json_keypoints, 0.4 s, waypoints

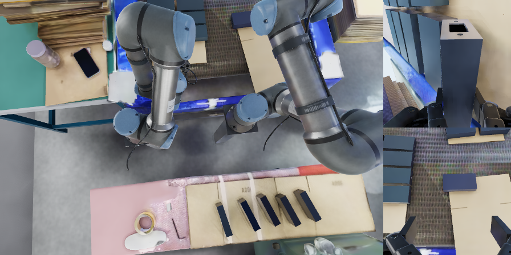R 381 -326 553, 48 -1 -88, 0 -100 1, 87. L 385 101 192, 81 21 -55, -57 6 -82, 35. Camera -200 16 1171, 17 -2 -98, -11 -99 0
{"right": {"points": [323.8, -325.0, 659.0, 380.9, -272.6, 552.9, 380.8, -379.6, 553.9]}, "left": {"points": [288.0, 75.4, 258.0, 369.4, 102.6, 169.7, 400.9, 99.5, 215.3]}}

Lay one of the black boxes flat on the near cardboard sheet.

{"right": {"points": [323.8, -325.0, 659.0, 380.9, -272.6, 553.0, 380.8, -379.6, 554.0]}, "left": {"points": [288.3, 75.5, 251.0, 381.7, 101.9, 179.7, 392.6, 100.7, 196.4]}}
